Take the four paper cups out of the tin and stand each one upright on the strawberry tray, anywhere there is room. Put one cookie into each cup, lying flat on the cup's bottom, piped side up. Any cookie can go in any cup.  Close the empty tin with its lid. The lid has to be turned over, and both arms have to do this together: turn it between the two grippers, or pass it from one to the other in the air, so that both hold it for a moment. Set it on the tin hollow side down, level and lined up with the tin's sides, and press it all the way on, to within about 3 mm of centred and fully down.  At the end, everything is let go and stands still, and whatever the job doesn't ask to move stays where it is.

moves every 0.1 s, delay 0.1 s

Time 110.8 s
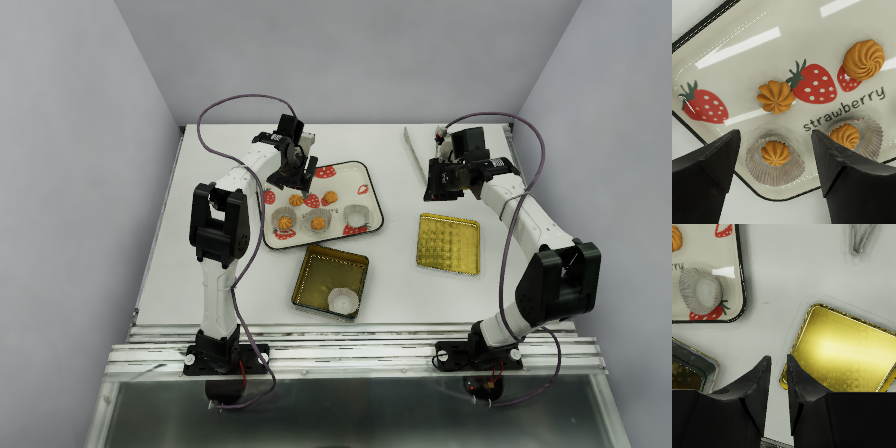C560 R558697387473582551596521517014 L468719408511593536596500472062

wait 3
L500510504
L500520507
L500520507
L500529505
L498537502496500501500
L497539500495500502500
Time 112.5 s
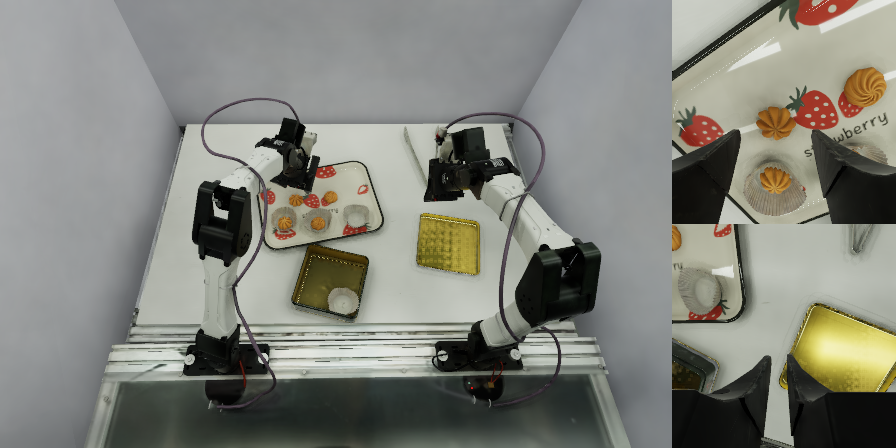C560 R558697387473582551596521517014 L470723414513590542596500472062

L496542493493500502500
L495539493493500502500
L495535493493500502500
L495534493493500502500
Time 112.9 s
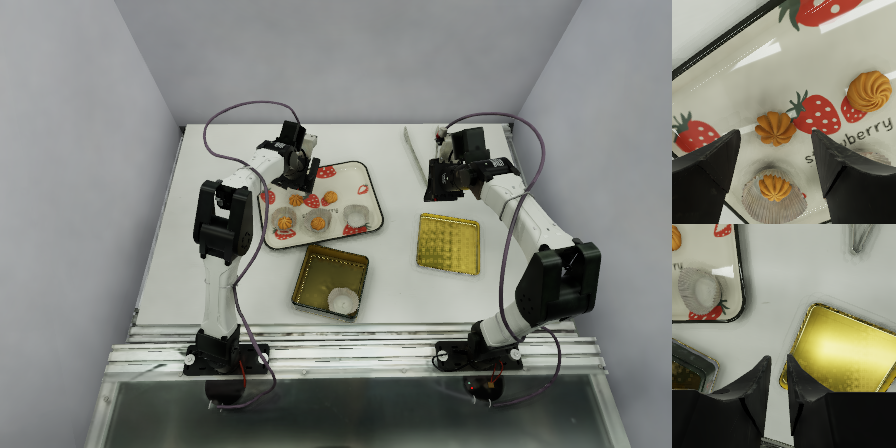C560 R558697387473582551596521517014 L470726414513590542596500472062

L495533492492500502500
L495533492492500502500
L496531491493500502500
L497521492495500502500
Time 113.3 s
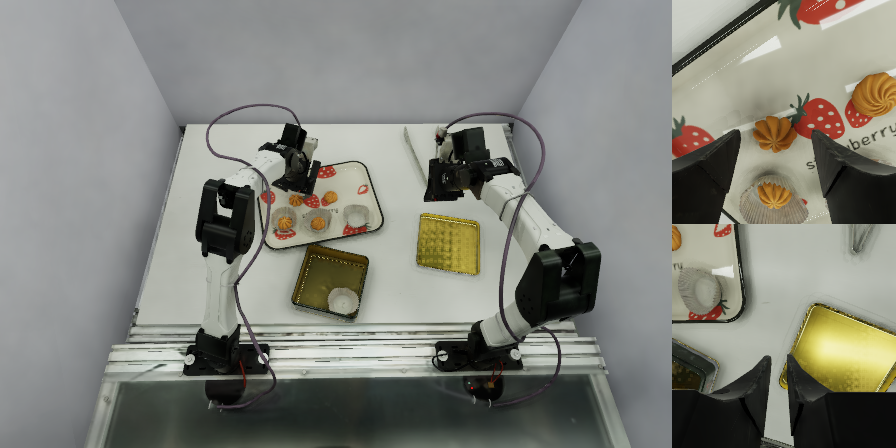C560 R558697387473582551596521517014 L470731413512591539596500471062

L498507497
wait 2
L498497499
L497494498
L497497498
L497499498
L497499498
L497499498
L497499498
L497499498
L497499498
L497499498
L497499498
L497499498
L497497497
L496494497
L496494497
L496494497
L496494497
L496495497
L497495497
L497495497
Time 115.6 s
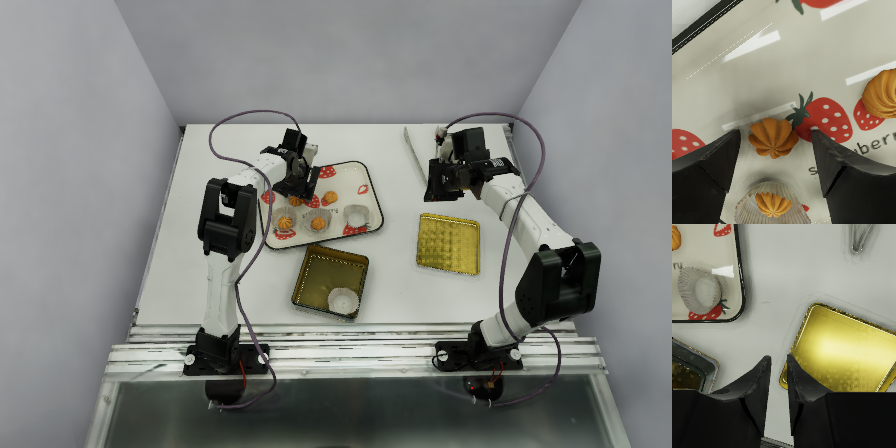C560 R558697387474582551596521517014 L470734412511592537596500471062

L497495497
L497495498
L498495498
L499495500
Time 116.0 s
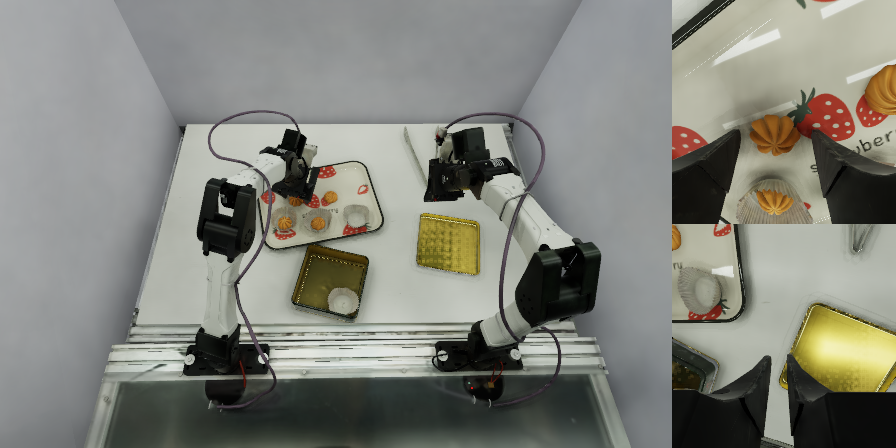C560 R558697387474582551596521517014 L469734411511593536596500471062

L501495501
L501495502
L502495503
L502495504
